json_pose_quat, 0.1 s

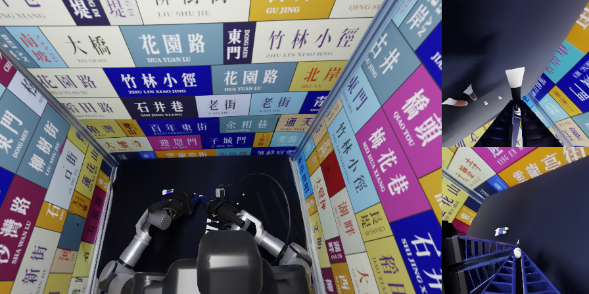R 424 90 109, 65 67 -35, 36 -68 -64, 10. L 429 114 100, 54 -56 -63, 81 12 58, 12. Camera 45 -12 1314, 49 -1 -87, -3 -100 -1
{"right": {"position": [0.424, 0.090, 0.109], "rotation": [0.399, -0.821, -0.022, -0.407], "gripper": 0.010}, "left": {"position": [0.429, 0.114, 0.100], "rotation": [0.429, 0.662, 0.614, 0.007], "gripper": 0.012}}

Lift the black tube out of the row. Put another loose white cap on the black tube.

{"right": {"position": [0.424, 0.090, 0.113], "rotation": [0.385, -0.844, 0.192, -0.320], "gripper": 0.004}, "left": {"position": [0.428, 0.113, 0.101], "rotation": [0.430, 0.662, 0.614, 0.004], "gripper": 0.009}}
